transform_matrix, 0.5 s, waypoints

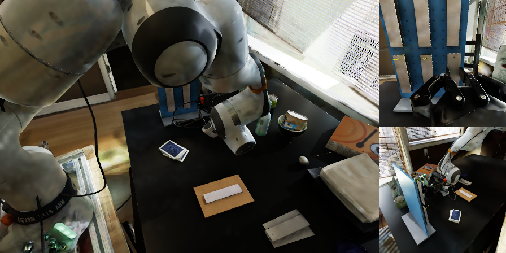R 604 234 154, 23 97 1, 97 -23 0, 31. Camera 160 -400 626, 37 66 -65, 86 -51 -2
matrix: -0.005 0.974 0.225 0.604 -0.013 -0.225 0.974 0.234 1.000 0.002 0.013 0.154; gripper: 0.031

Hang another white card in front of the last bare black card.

matrix: -0.003 0.973 0.229 0.608 -0.004 -0.229 0.973 0.243 1.000 0.002 0.004 0.149; gripper: 0.000
